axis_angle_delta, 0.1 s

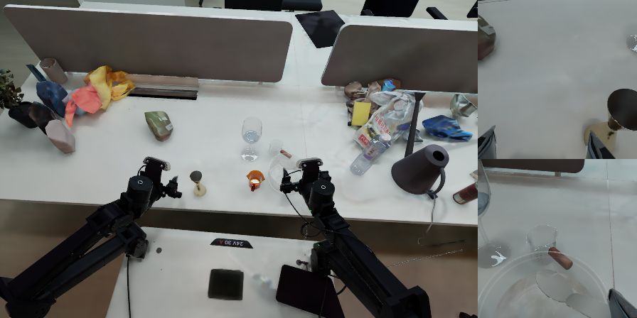R 283 -215 145, 92 26 -31, 26 -96 -1, 88. L 211 222 156, 84 -20 -50, -24 -97 -2, 58. Camera -161 -26 897, 53 2 -85, 7 -100 2

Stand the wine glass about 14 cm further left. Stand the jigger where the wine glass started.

right position: 3.3 5.4 1.7; rotation: 0.00 -0.22 0.98 7.2
left position: -1.8 -3.9 -0.5; rotation: 0.16 0.85 -0.51 8.4; gripper: 5.7
